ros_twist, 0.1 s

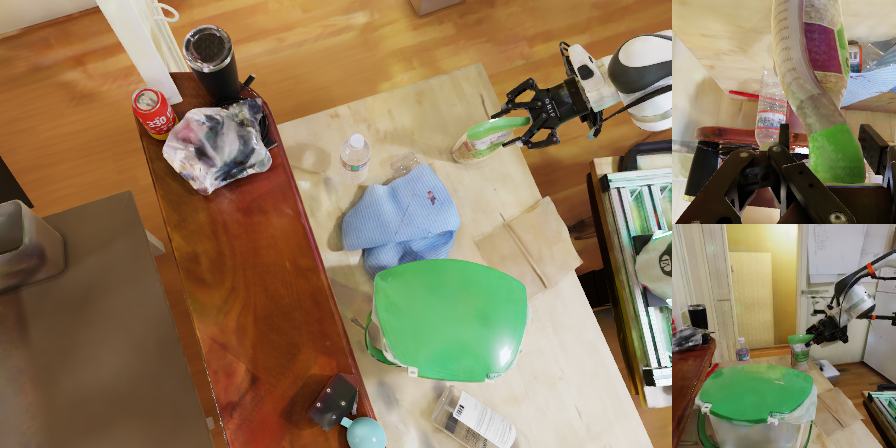R 419 -274 179, 81 16 -56, -25 97 -8, 55. Camera 800 178 1283, -3 -25 -97, -100 8 1

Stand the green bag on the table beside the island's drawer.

twist: {linear: {x: -0.083, y: 0.020, z: 0.106}, angular: {x: -0.07, y: 0.14, z: 0.11}}
gripper: {position: 0.084}
